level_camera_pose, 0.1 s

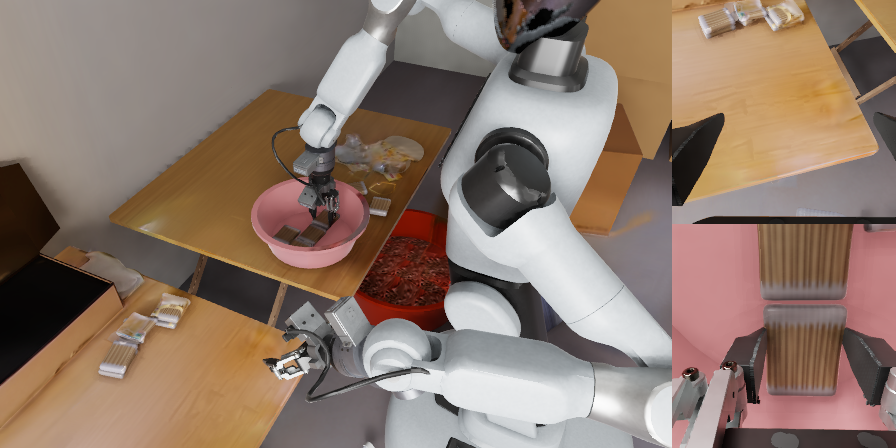R -40 947 1129, 1 100 0, -85 1 53, 51. L -98 789 593, -63 58 52, 64 0 77, 98. Camera 970, 0 65 76, 100 0 0
R490737532501600500415501553051 L475697398437558552564500577098

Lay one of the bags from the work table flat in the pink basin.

R490737532500600500415500552066
